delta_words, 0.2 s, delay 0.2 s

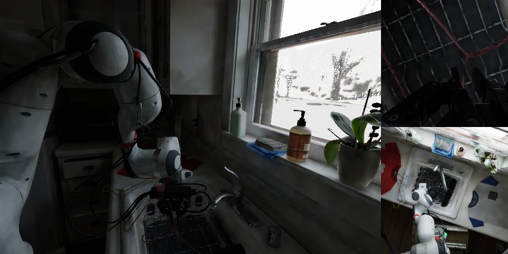R -45 533 641, 11 99 -11, -99 12 8, 23. Camera 517, 1 22 98, 100 -3 0

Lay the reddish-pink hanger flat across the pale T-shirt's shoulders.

R right 1 down 18 away 3 tipaway 1 tipright 1 open 1
